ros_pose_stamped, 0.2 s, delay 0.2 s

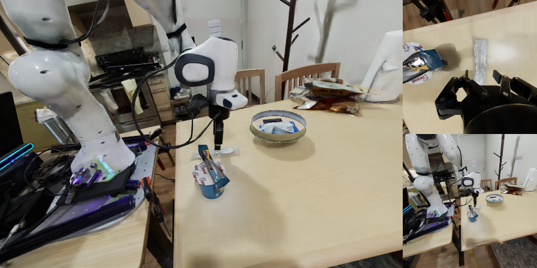R 396 -24 59, -16 2 -99, 23 97 -2, 72. Camera 313 -495 417, 5 84 -54, 97 -17 -17
pose: {position: {x: 0.3956, y: -0.0242, z: 0.0589}, orientation: {x: -0.114, y: -0.990, z: -0.002, w: 0.081}}
gripper: {position: 0.0719}

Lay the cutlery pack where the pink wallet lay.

pose: {position: {x: 0.3928, y: -0.0188, z: 0.0246}, orientation: {x: -0.112, y: -0.990, z: -0.007, w: 0.086}}
gripper: {position: 0.0723}
